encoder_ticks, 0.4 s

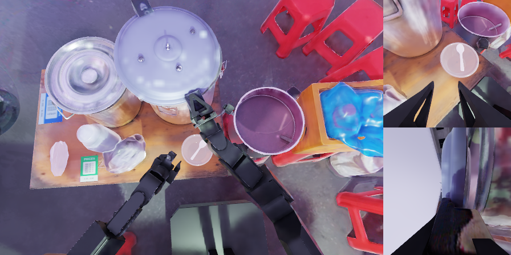R joints -47 -8 36 -79 -114 -20 -18, 618 115 381, 89 42 17, 14 11 -98, 28. L joints 35 -54 -53 106 59 2 -42, 448 204 142, 53 -46 -71, -65 -76 0, 48. Camera 358 131 1068, 23 -1 -97, -8 -100 -1
1511,1962,2460,1152,753,1822,1838,28,2443,1435,1443,3250,2720,2071,1568,48

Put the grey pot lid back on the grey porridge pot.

1494,1979,2492,1163,768,1952,1833,0,2443,1435,1443,3250,2720,2071,1568,48
